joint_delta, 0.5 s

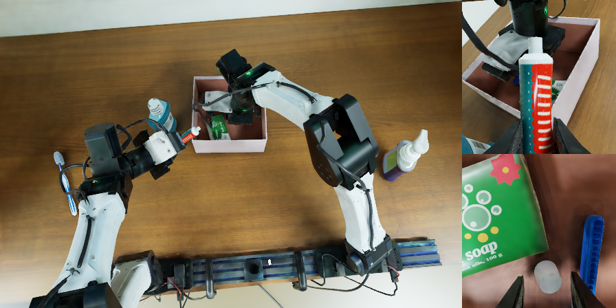R joints 31 129 97 -44 -5 -54, 414 16 23, 17 21 -96, 98 -8 16, 31. L joints 6 66 32 -11 51 58, 290 148 156, 53 -72 -45, -85 -44 -29, 20. Camera -3 45 865, 33 -1 -94, -8 -100 -1

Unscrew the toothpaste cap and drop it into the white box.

R500469635356497501501 L500500500500500500493
